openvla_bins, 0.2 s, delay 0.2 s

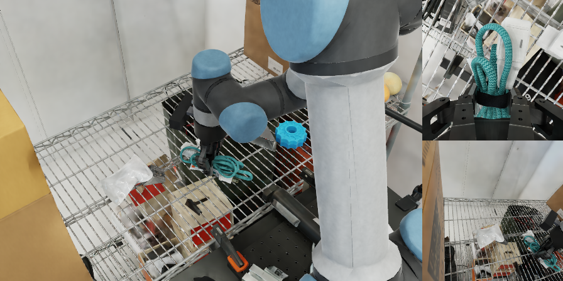R 0 54 1088, 0 70 72, 36 -67 65, 32. Camera 897, 0 -70 -72

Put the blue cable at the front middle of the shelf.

128 132 131 128 128 128 0
